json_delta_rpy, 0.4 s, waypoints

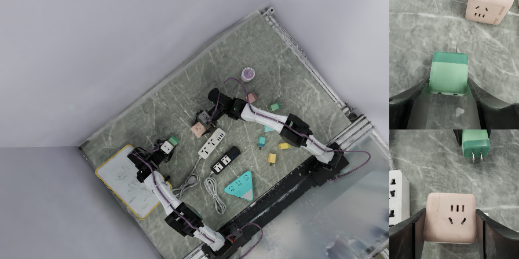R 475 75 53, -7 95 -29, 100 7 0, 58. L 503 217 41, 19 -88 -43, -97 -23 3, 42. Camera 408 153 1347, 6 -5 -100, -61 -79 0

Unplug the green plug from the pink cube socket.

{"right": {"position": {"x": -8.8, "y": -12.0, "z": -26.0}, "rotation": {"roll": -1.4, "pitch": 1.4, "yaw": -0.6}, "grip": 0.49}, "left": {"position": {"x": -12.2, "y": -3.9, "z": 19.0}, "rotation": {"roll": -1.2, "pitch": 1.4, "yaw": -0.5}, "grip": 0.30}}
